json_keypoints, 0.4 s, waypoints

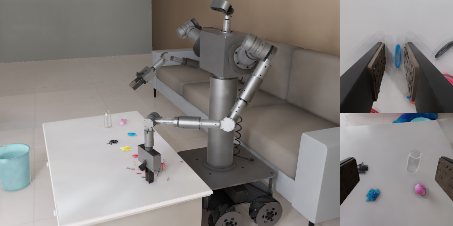R 377 -437 292, 80 1 -60, -2 -100 -4, 78. L 483 261 12, 1 1 -100, 23 -97 0, 19. Camera 895 1678 897, -32 -88 -34, -94 34 0
{"right": {"points": [281.1, -437.7, 364.1, 378.0, -387.8, 294.0, 376.3, -485.6, 290.3]}, "left": {"points": [482.2, 260.3, 132.1, 488.0, 242.4, 12.0, 479.0, 279.9, 12.2]}}

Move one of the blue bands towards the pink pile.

{"right": {"points": [281.1, -437.8, 364.0, 378.0, -387.9, 294.0, 376.2, -485.7, 290.2]}, "left": {"points": [484.2, 260.1, 133.1, 486.9, 251.3, 13.0, 482.3, 270.8, 13.2]}}
